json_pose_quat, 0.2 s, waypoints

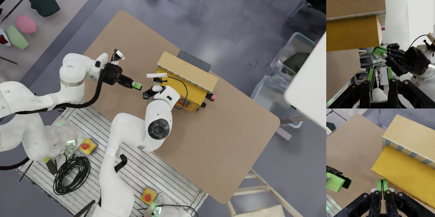R 524 43 321, 44 37 -82, 65 -76 0, 0. L 477 114 328, 27 -96 -2, 0 -2 100, 27. Camera 361 -111 1267, 11 8 -99, 59 -81 0
{"right": {"position": [0.524, 0.043, 0.321], "rotation": [0.102, -0.895, -0.328, -0.285], "gripper": 0.000}, "left": {"position": [0.477, 0.114, 0.328], "rotation": [0.694, 0.707, 0.093, 0.097], "gripper": 0.027}}

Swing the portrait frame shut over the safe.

{"right": {"position": [0.500, 0.039, 0.333], "rotation": [0.101, -0.895, -0.328, -0.284]}, "left": {"position": [0.477, 0.114, 0.327], "rotation": [0.694, 0.707, 0.094, 0.098]}}
